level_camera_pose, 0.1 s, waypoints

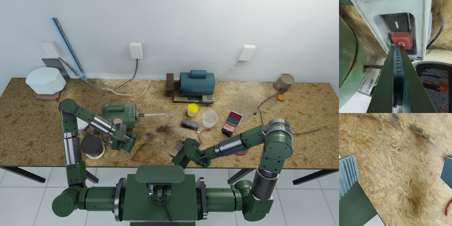R 59 1004 382, -39 78 49, 57 -22 79, 86. L -345 1107 494, -61 73 30, -9 31 -95, 0. Camera 1169, 2 85 52, 100 -2 0
R515751345461578549557478579086 L414777374439573530491531405000

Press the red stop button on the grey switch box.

R515751345461577551559478578086 L414778374440574529492530405000
